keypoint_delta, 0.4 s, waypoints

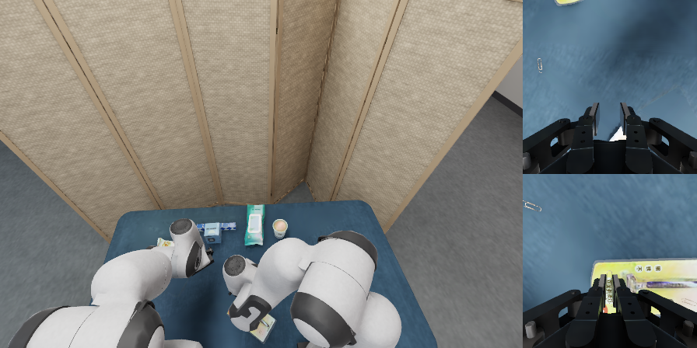R -91 1080 298, 0 100 1, 81 0 -59, 7. L -264 1015 396, 0 100 0, -82 0 -57, 25. Camera 1145, -1 74 67, 100 1 0

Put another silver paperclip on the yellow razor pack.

R493527493506501494495501503 L500501500500499501500499501
